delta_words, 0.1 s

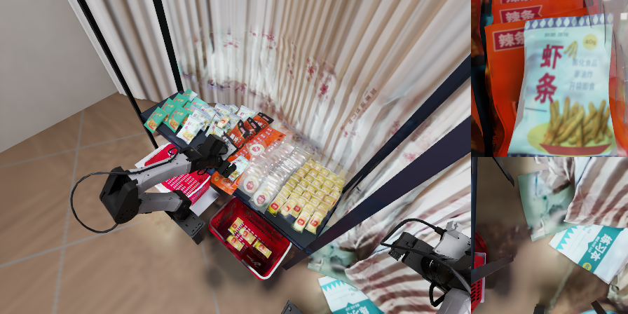R 451 561 89, 29 89 35, 75 1 -66, 94. L -37 748 511, 45 77 46, 66 6 -74, 93. Camera 867, 0 81 59, 100 0 0

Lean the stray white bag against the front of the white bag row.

R right 0 L right 6 down 6 tipnear 3 tipleft 1 open 1
